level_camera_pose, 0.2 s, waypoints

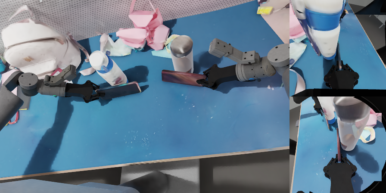R 42 654 267, -81 57 12, 26 17 95, 8. L -332 647 245, 82 57 1, 13 -17 -98, 8. Camera 700, -23 92 31, 97 24 0
R510663317419557512526517595008 L417662311582557501513483402008

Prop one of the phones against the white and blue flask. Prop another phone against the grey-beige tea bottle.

R511664317419557512526517595000 L417663311582558501514483402000
